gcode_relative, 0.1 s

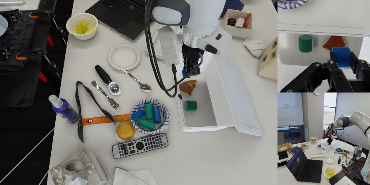R 737 -202 143, 8 -3 -100, -4 100 -4, 29. Camera 537 -553 689, 3 45 -89, 100 -6 0

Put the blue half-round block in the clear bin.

G91 G1 X-0.2 Y0.1 Z-11.7 A0.0 B0.1 C0.2 S0.0
